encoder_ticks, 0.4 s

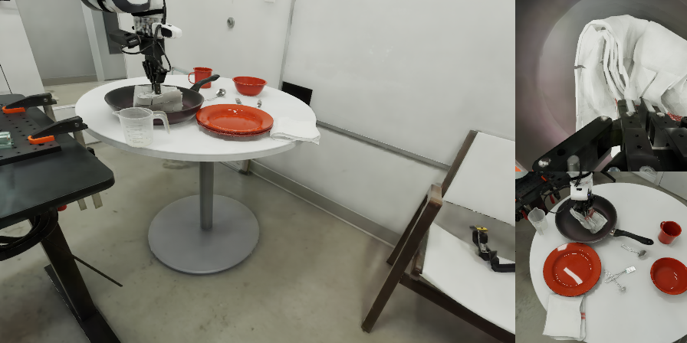R joints 1 24 3 -136 -6 161 16, 496 44 77, 0 0 -100, 12 99 0, 9. Camera 29 -756 340, 69 50 -53, 64 -76 11
2056,2322,2087,497,1980,3882,2235,9

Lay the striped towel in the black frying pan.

2059,2327,2085,500,1976,3882,2245,0
